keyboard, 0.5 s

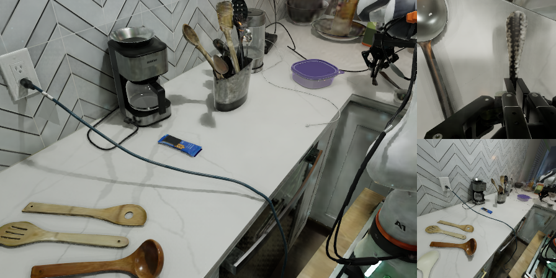R 651 551 1138, 2 100 0, -96 2 27, 8. Camera 614, 1 61 79, 100 -1 0

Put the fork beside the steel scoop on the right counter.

> d7 f32 s2 x8
